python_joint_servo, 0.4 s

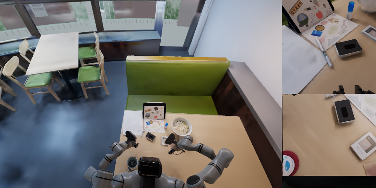R joints 41 65 -134 -108 -107 -68 187, 295 -209 115, 11 14 -98, 76 -64 0, 33. L joints -10 -110 110 109 147 69 -174, 353 97 87, 44 -37 -82, -69 -72 -3, 27. Camera -73 56 1288, 65 2 -76, 6 -100 2
right.servo_j([0.714, 1.129, -2.338, -1.890, -1.869, -1.186, 3.269])
right.gripper.move(0.033)
left.servo_j([-0.176, -1.915, 1.919, 1.895, 2.574, 1.206, -3.029])
left.gripper.move(0.027)

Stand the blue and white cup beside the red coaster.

right.gripper.move(0.034)
left.servo_j([-0.219, -2.067, 1.945, 1.684, 2.793, 1.008, -3.191])
left.gripper.move(0.028)
